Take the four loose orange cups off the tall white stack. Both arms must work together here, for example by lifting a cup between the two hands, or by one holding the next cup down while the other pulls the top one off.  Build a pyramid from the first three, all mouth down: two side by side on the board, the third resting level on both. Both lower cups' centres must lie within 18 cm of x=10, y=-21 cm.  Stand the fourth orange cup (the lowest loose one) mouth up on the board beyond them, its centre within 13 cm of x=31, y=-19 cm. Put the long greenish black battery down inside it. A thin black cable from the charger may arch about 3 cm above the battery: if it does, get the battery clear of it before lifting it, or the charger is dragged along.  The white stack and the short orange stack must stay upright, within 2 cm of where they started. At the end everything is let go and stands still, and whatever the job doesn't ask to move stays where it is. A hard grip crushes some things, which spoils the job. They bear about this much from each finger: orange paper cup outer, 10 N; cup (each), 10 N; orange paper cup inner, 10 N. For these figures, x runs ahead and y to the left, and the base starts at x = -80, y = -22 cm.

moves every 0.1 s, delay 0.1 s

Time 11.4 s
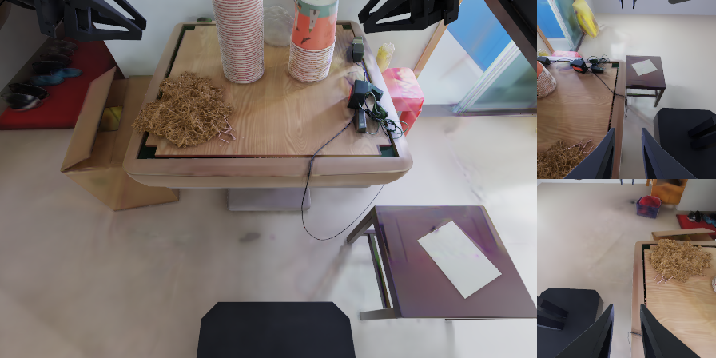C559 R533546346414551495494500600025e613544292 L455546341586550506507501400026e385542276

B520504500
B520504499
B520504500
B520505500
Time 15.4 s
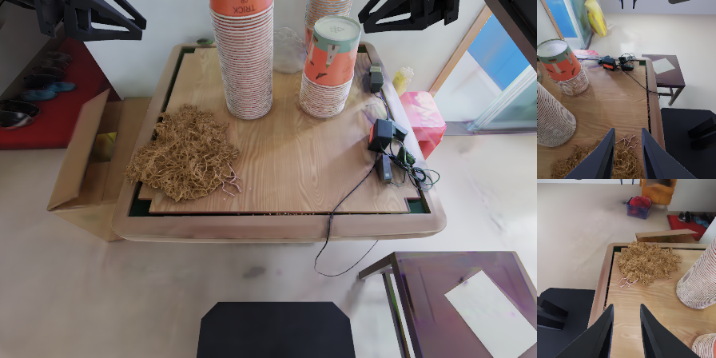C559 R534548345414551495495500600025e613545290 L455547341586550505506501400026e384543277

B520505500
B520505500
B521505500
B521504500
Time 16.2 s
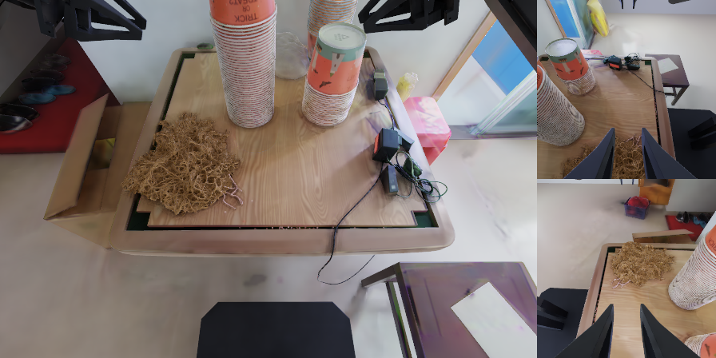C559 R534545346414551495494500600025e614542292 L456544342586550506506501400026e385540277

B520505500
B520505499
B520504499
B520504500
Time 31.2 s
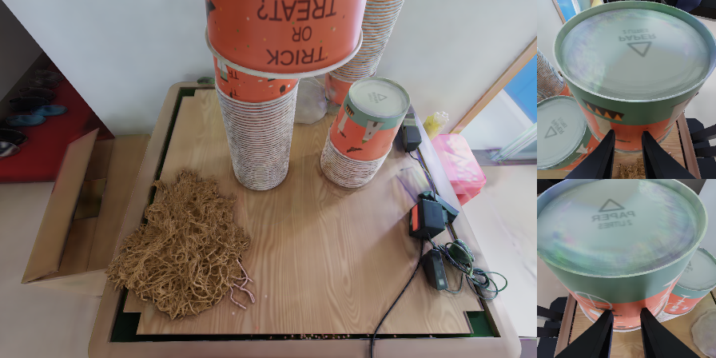C558 R518523311417556503504501600025e622525280 L485520312584554503503501400025e382523276

R502520463501499499500 L512526465499505502500
R502523467e512514483 L512529469499504502500
R502527465500498500500e511516482 L511534467498505502500
R499517474 L509523475499504501500e501514499
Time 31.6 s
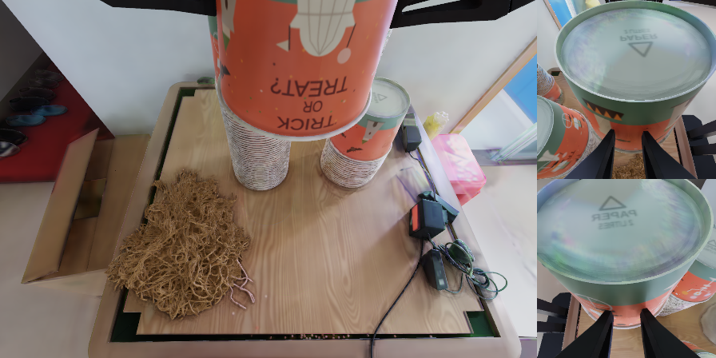C558 R521533301419558505506500600025e628528272 L488530302582557502501502400025e380527274

R498517478501498500500 L508525479498504501500e501516500
R499522482 L508529481499504500500
R500531477499499501500 L510535477498505500500
R498522481 L508527480498504501500
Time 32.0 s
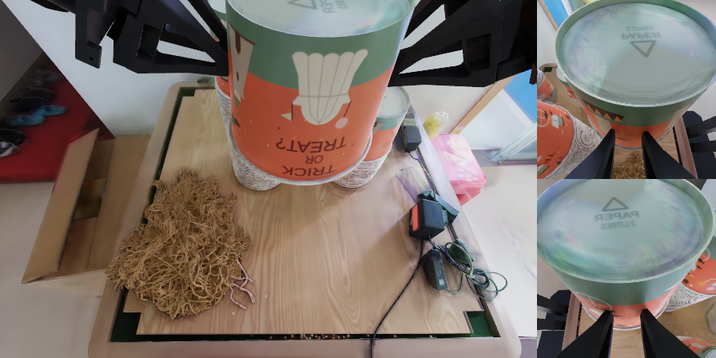C558 R522541296420559507507498600025e631532267 L489539298581558501500502400025e380532273

R497522482498499500500 L507526481498504501500
R498526483 L508530481499504500500
R499535478 L509538476496504500500
R498523482498498501500 L508526480497504500500
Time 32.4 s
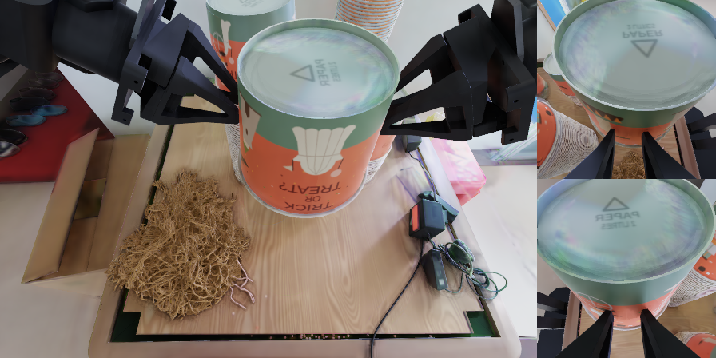C558 R524553290421561508508498600025e633536261 L491552293580560500498502400025e380537271

R498521483 L507524481497504499500
R498525484500500501500 L508528482499504499500
R499535478497500500500e503518486 L508537476496505500500
R498521483e501513492 L507522480497504499500e504520498
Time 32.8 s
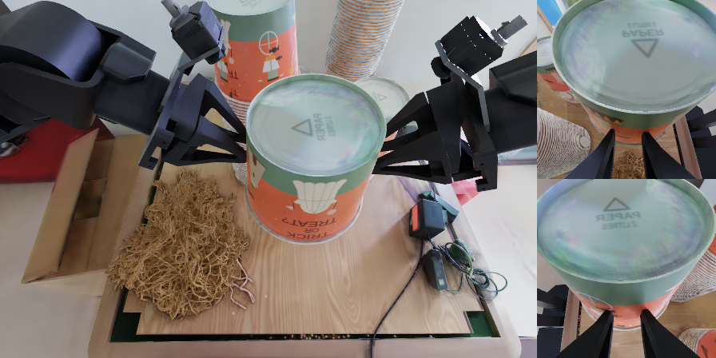C558 R524563286422562509509498600025e635539257 L492562290579561499497502400025e380542269

R498519485 L508520482498503499500e505521497
R500521488501500501500 L509525484500503499500
R501531482 L511530479497505498500
R502532481497500500500 L511532478497505499500
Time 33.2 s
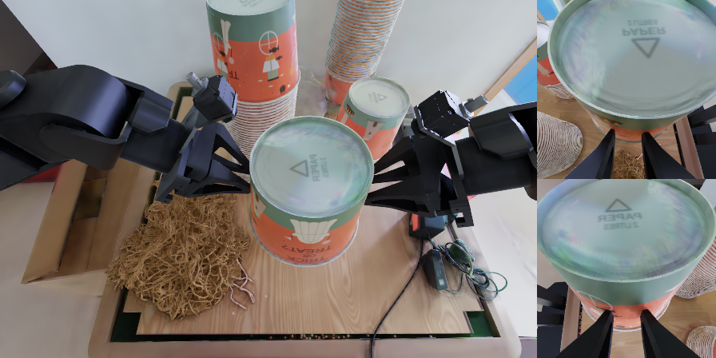C558 R525575281422562509509497600025e636544252 L492574285578563498495502400025e380550267

R502533482 L511532480497504499500
R502531482498501500500 L511531480497504499500
R501531482 L510532481496503499500
R501532483498501500500 L510532481497503499500
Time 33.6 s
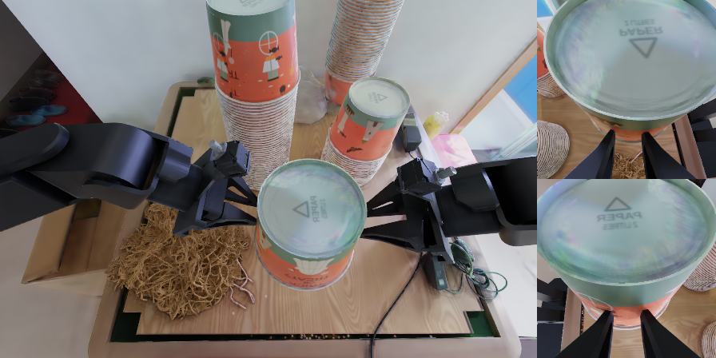C558 R526586276423563510510497599025e637547248 L494585280577564496492502400025e382556265

R501533483497501500500e499515487 L510534481497503499500
R502535486497501500500e498516487 L510534483497502499500
R501536488497502501500 L510535485497502499500
R500535491498502501500 L508534487497502499500
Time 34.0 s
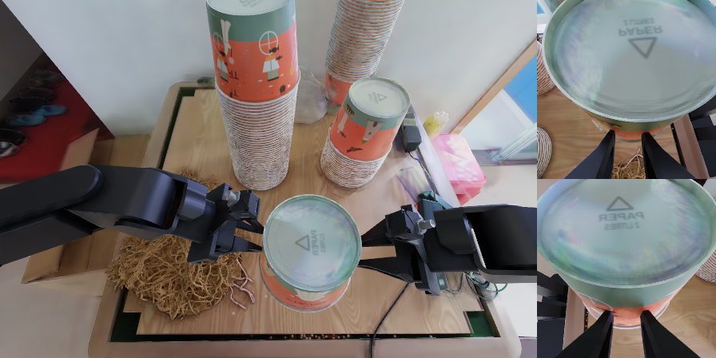C558 R528601269424565511511497599025e637552243 L496600274576565494490503401025e384564261

R499537492 L507537488497501500500e509523490
R499539492 L506538489497501500500e509523489
R499535494497501500500 L506533491496500499500
R498535496497501500500 L505532495
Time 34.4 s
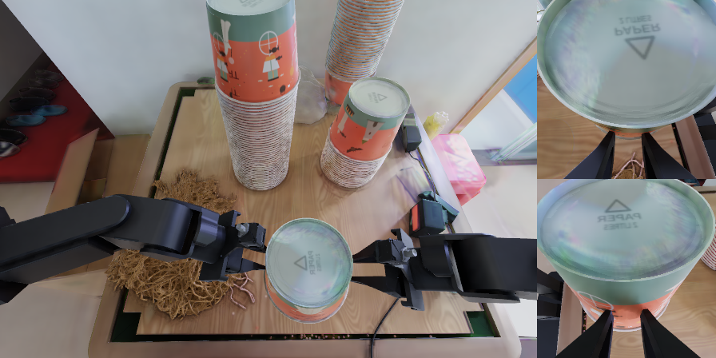C558 R529612266424565511512498599025e636556240 L497613270575565492488501401025e386570258

R498538497 L505535496
R498533496 L505530493497501500500
R498534497 L504531494497501500500
R498536500 L504534497
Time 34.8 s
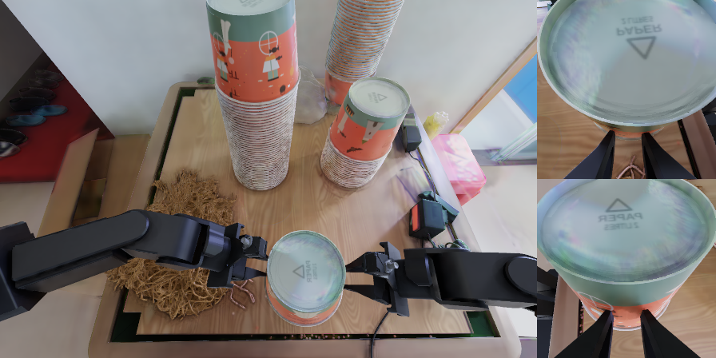C558 R529625265424564511512498599025e633562240 L497625270576565492487502401025e388575256

R498529499 L504527495497500500500
R498522498e493514497 L503520494497500500500
R499519500e494512497 L504516496
R498520500 L503519497
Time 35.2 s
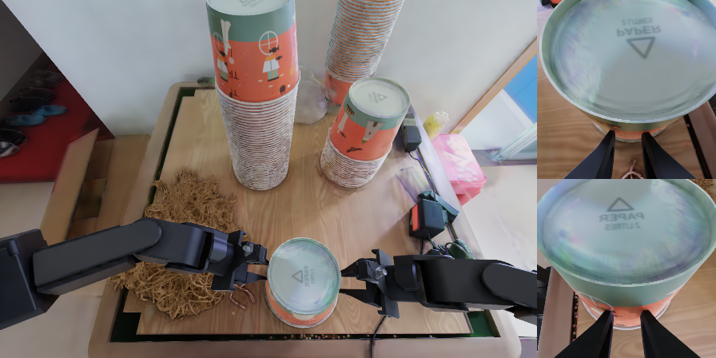C558 R529633264424565510512499599025e631565239 L497633270576565491487501401025e390577255

R498518502 L503517497
R498511501 L503510497
R498507500 L503506496
R505502499 L495503496
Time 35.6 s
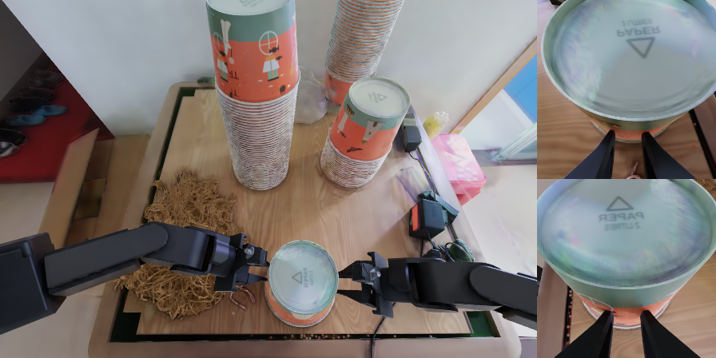C558 R529637265425565510512499599025e630568239 L497637270576565491488501401025e391579255

R513501498 L488502497
R516492498 L485493499
R518486499500501497500 L485484500
R516472501500501497500 L487472502
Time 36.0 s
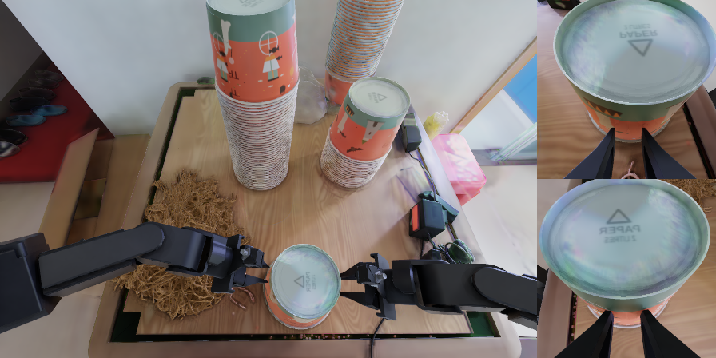C558 R530635263423563509512500599025e631566238 L496635268577563489487500401025e390577255

R511463502 L491463506
R509457503 L494456508e488484499
R508456505 L494456506e488484499
R508465505 L494466505
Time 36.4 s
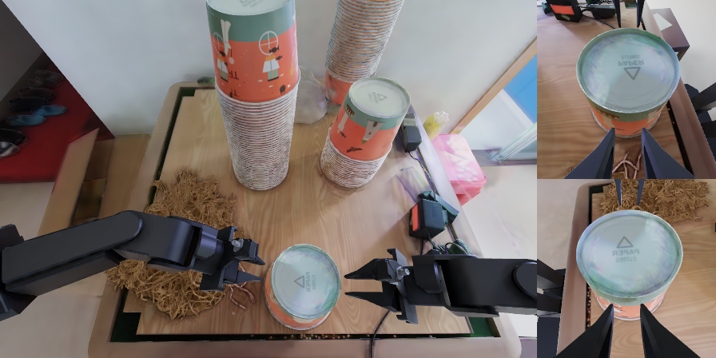C558 R532622262423564508512502599025e635558237 L494621268576564489487498401025e386572254

R507475504 L494476504
R507488505 L493488506
R508496505 L494496505
R508501506501502497500 L494501506
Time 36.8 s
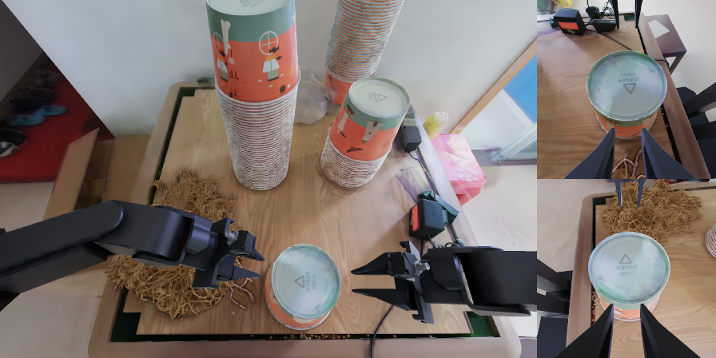C558 R532613262423563509511501599025e638553237 L494613268577563489486500401025e384570254

R509501506501502497500 L494501505
R508501504 L494501505
R508501504 L494501505
R506501504 L495501505
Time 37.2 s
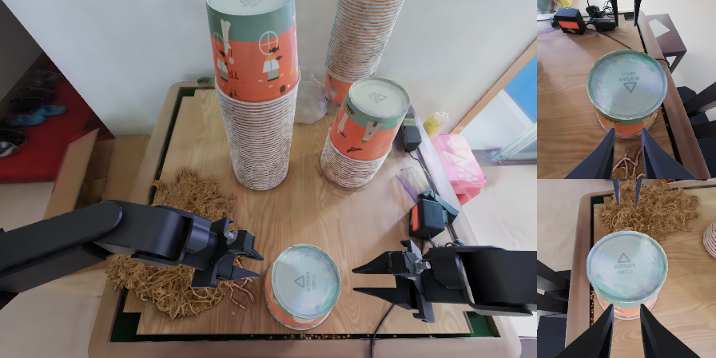C558 R533613263424564510512500599025e638552237 L493613268576563489486500401025e384569254

R503500503 L497501504
R502501502 L498501502
R502501501
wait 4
R499495509500499501500 L495494509
R497489518 L491489517500499499500
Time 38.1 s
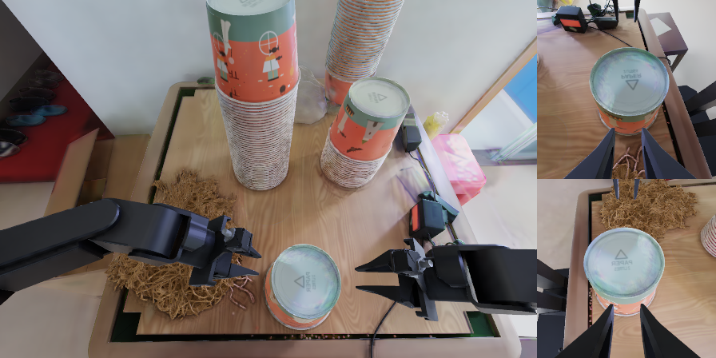C558 R534612263424564508512501599025e638551238 L493612269577563488486498401025e382567255

R493480537502498501500 L483481535501497499500
R489476546501497502500 L478477542500496499500
R485473557503498504500 L475475552502495499500
R486473557502498504500 L474474552501495499500
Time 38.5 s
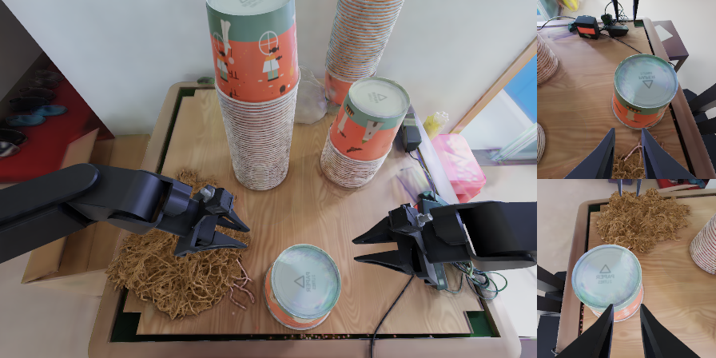C558 R531603275422563506508501600025e636551244 L487603280579561490488499401025e380560257

R488474557502498503500 L474475552501495499500
R488473559502499503500 L473474553501495499500
R487474558501499503500 L473474552501494499500
R487474558501498503500e478506538 L473474553501494499500
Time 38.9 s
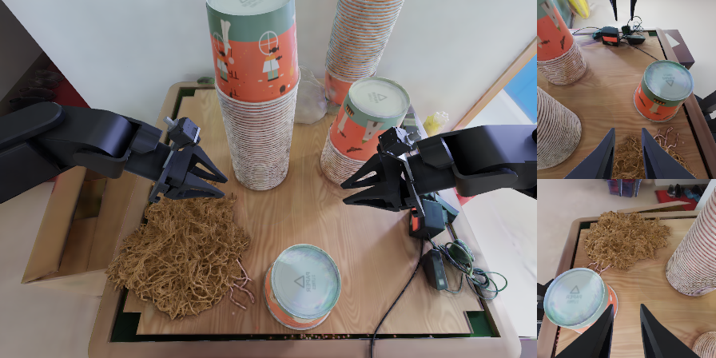C558 R527591295419559503504500600025e631552257 L478591298581558493492499400025e377551261

R487474558501498503500e475504539 L475474551500494498500
R486473559501499503500 L478474553500494498500e505490515
R488473559500499503500 L483474551500495498500
R487474558500499503500 L489473552501495497500
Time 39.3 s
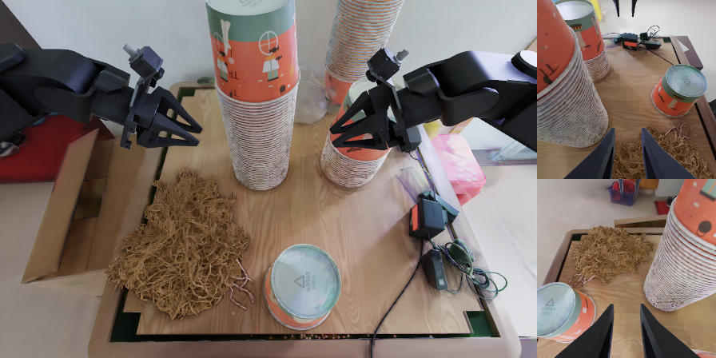C558 R523579316417556500499499600025e623551271 L468579316583556498498499400025e377544265

R487478557499499502500 L494473551500495498500
R486479555498498502500 L496474550499495498500
R487479556 L501477547499496498500
R488479555498500501500 L503479546499496498500
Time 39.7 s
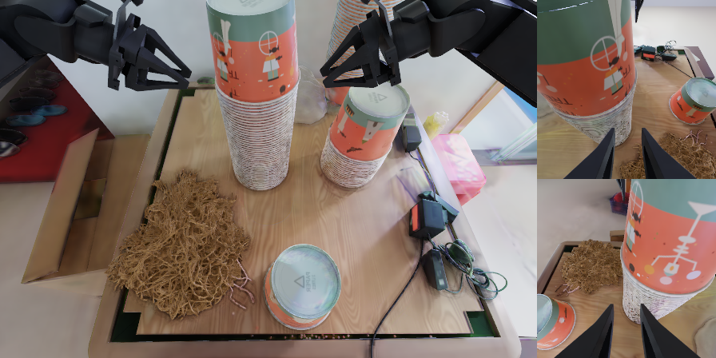C558 R518566336414552497495497600025e612545286 L465565335585552503504501400025e382538274

R490486542 L504485537499497499500
R492494534497501500500 L504491528
R496503516 L503500514
R497509509 L503504506
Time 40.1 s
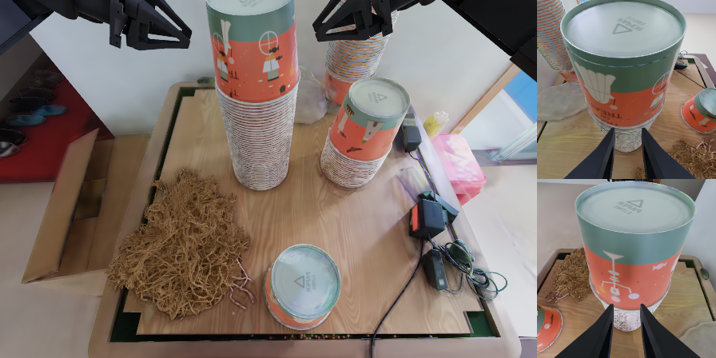C558 R516558351413550496495498600025e602538296 L465558348586550507507501400025e388534282

R496508501 L503506500
R495507499 L504505499
R495507499 L504505500
R495507499 L504505499
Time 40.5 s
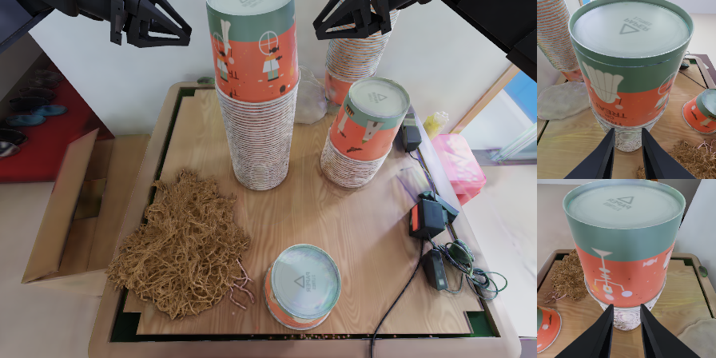C558 R516558352413550496495499600025e601537296 L465558348586550507508500400025e389534283

R495505499 L503504500
R497503499 L502502500
R499502500 L501502500
hold
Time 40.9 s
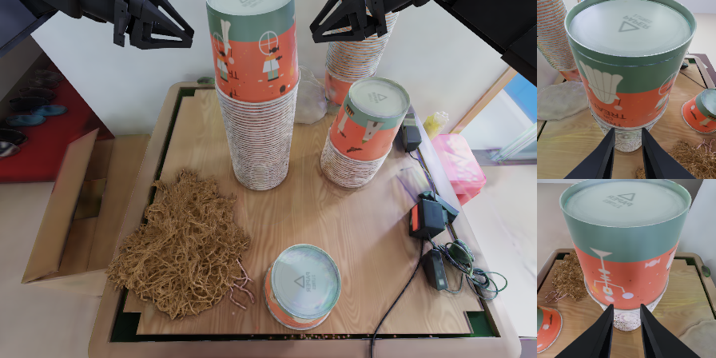C558 R515559351414550495494499600025e600537297 L465559348586551506507500400025e389534283

hold
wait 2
R492500498 L509501500
R484500497 L517500500501500499500
R478499495 L522500497
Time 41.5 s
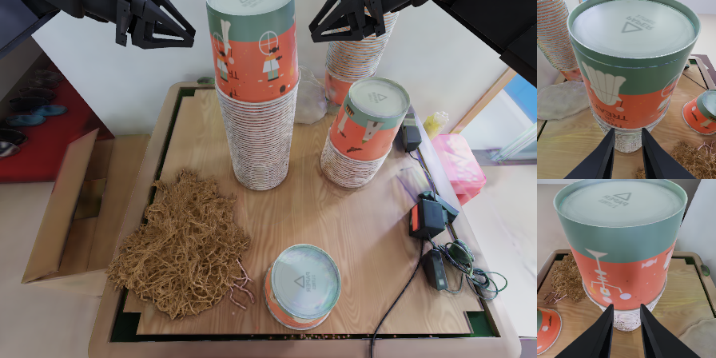C558 R514559352414550496496500600025e599538297 L467559349586550507508500400025e390534284

R477500492501497500500 L522501495
R480500492501497500500 L518500496
R484500493 L515499497
R491500494 L508500497
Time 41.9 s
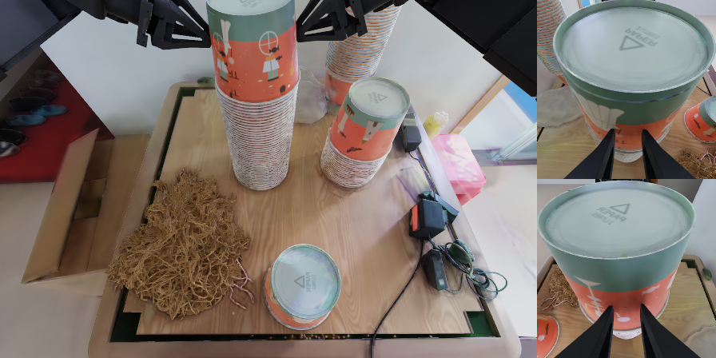C558 R507559352414551496496500600025e596538299 L474559349586550506508500400025e392535286

R495500494 L504500497
R496500494 L504500497
R496500494 L504500497
R496500494 L504500497
R496500494 L504500497
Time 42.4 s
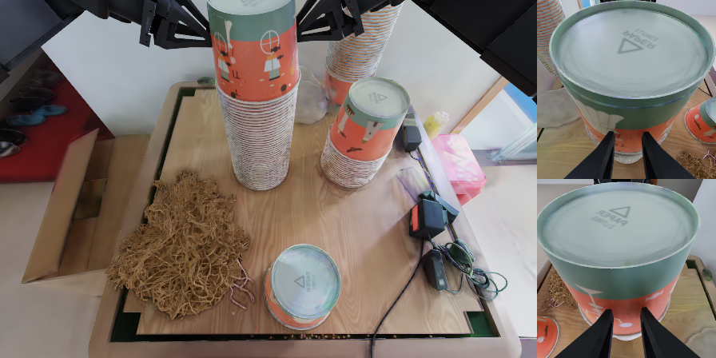C558 R507559352414551496496500600025e595538299 L474559349586550507508500400025e392535286

R496500494 L504500497
R496500494 L504501497
R496500494 L504500497
R496500494 L504500497
R496496494 L503496497
R496492495 L504493497
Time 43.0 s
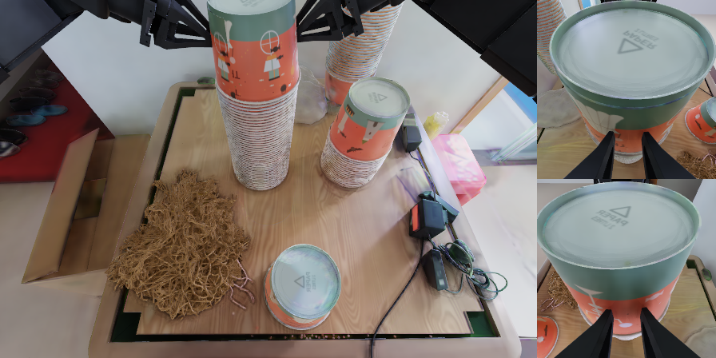C558 R507559352414551497496500600025e595538299 L474559349586550507508500400025e392535286

R496482495 L503482498
R496472495 L503472498
R496454496502498501500 L503453498
R496443495502498501500 L503443498
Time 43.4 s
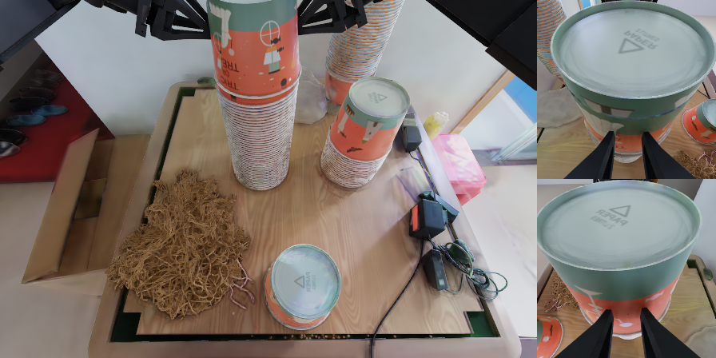C558 R507552352414551496496502600025e596533300 L475551349586550506508498400025e392531287

R495436495503498501500 L502437498
R496435495503498501500 L503436498
R495441495502498501500 L502442498
R495447496e494474502 L502449499e505477503
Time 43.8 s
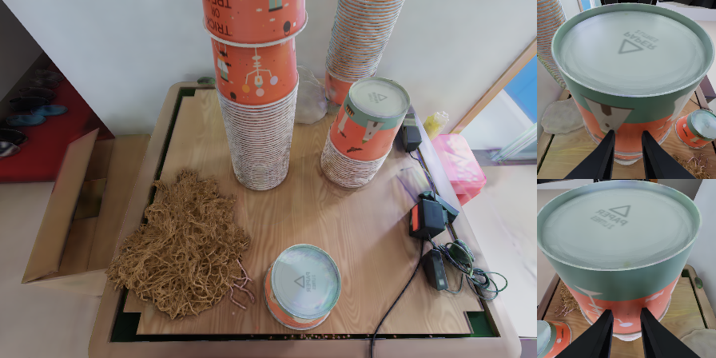C558 R507531352414551496496501600025e596522301 L475530349587550506508499400025e392520287

R495470497e494488502 L503471500e504489503
R495485499 L503486502
R494494499 L502494501
R494494499 L502495501
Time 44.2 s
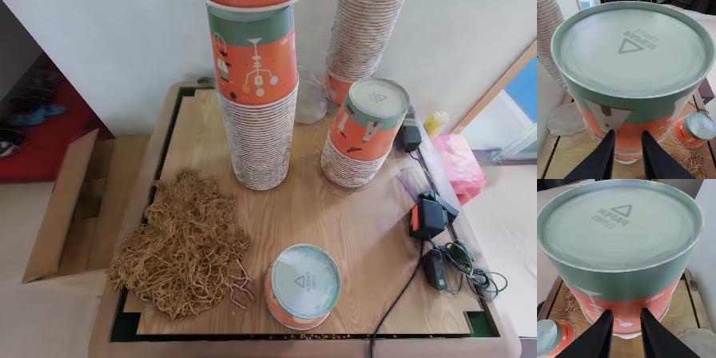C558 R507523351415552496496500600025e596516301 L475522349586550507507500400025e393516288

R494494499 L502495501
R494494499 L502495501
R495495499 L502495501
R495496498 L502496500
R496497498 L503496500
R495496498 L503496499
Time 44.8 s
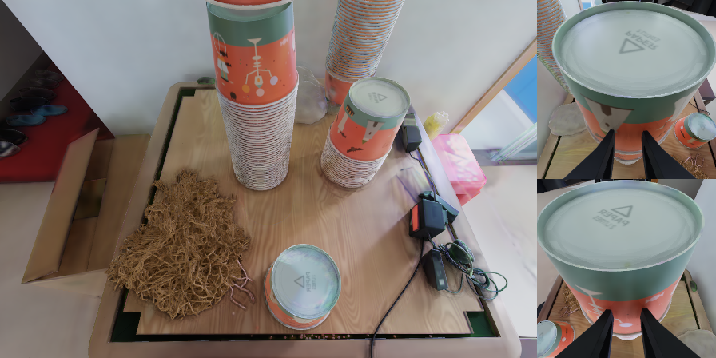C558 R507522351414551496496500600025e595517301 L474521349586550507508500400025e393516288

R496497498 L503497499
R496498498 L503498499
R496498498 L503498499
R496498498 L503498499
R496498498 L503498499
R496498498 L503498499
R496498498 L503498499
R496498498 L503498499
R502498491500500500500 L509498493500502501500
R508498483500502499500 L515498487500504502500
R517498470502503498500 L525498477500508503500
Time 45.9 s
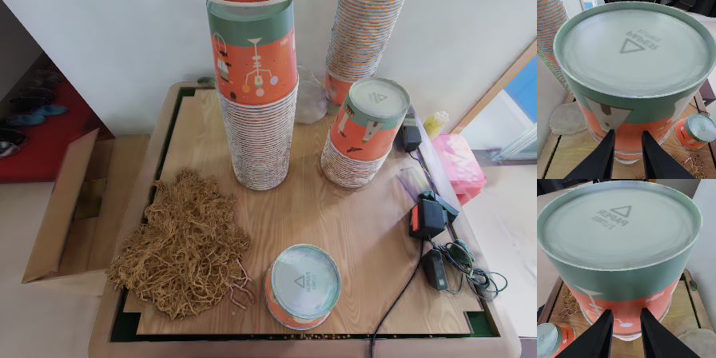C558 R507521351414551498498501600025e597517300 L475521349586550508509500400025e393515288

R523500464503503498500 L530500471500509504500
R524500461502503497500 L533501469501510504500
R522501460502503497500 L531501469501510504500
R515501469503501498500 L523501477501508503500
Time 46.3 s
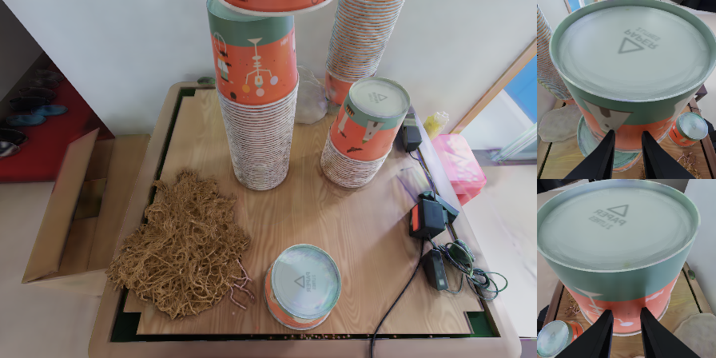C558 R516521342415553505507502600025e610517291 L484520342584554501501500400025e395514289

R515501468502501498500 L524501476501508503500
R517502467501503497500 L526501475500508503500
R518501466502502497500 L527500473501509503500
R518502466501502498500e524505472 L527502472501509503500
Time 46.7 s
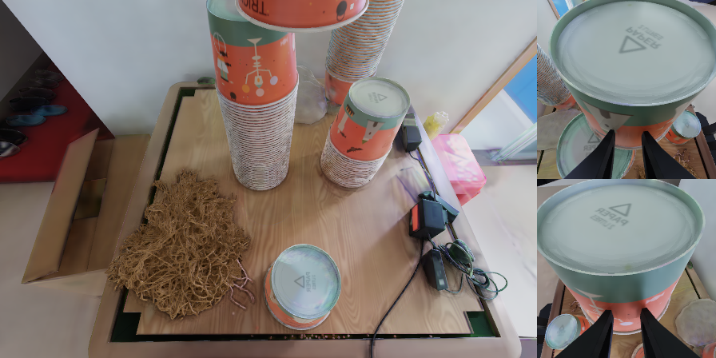C558 R524521332417555511513501599025e620517282 L491520335582557495494500400025e397513291

R518504464501503498500e524506470 L528504471501509504500
R519506463501503498500 L529506470501510504500
R519509463501504498500 L529510470502510504500e516505512
R518512464501504498500 L528514471502510504500e516508512
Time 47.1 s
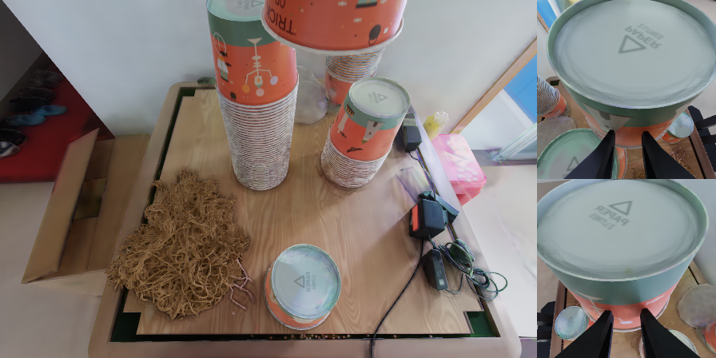C558 R533523321420557518522500597025e630518269 L500522327578562488485500401025e401512294

R520516462500504497500 L530516469501511503500
R511511474501502498500 L522512478500508502500
R509516476501502498500 L520517479500508502500
R510521475500504498500 L521525479500508503500
